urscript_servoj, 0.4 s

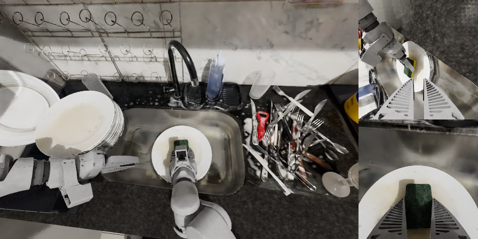R joints -64 -31 -43 -99 67 -41 -44, 612 -88 55, 66 12 -74, 17 -98 0, 64. L joints 68 51 24 -102 34 -37 -52, 520 83 177, 33 -61 -72, -33 64 -69, 23. Camera 406 -132 717, 49 9 -87, 9 -99 -6
servoj([-1.1196, -0.5440, -0.7585, -1.7222, 1.1685, -0.7167, -0.7622]) # right
rq_move(118) # right
servoj([1.1827, 0.8857, 0.4264, -1.7777, 0.5944, -0.6508, -0.8995]) # left
rq_move(205) # left

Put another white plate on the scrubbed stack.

servoj([-1.1111, -0.5606, -0.7357, -1.7407, 1.1952, -0.7552, -0.7685]) # right
rq_move(129) # right
servoj([1.1760, 0.8646, 0.4411, -1.7587, 0.6211, -0.6525, -0.8879]) # left
rq_move(191) # left
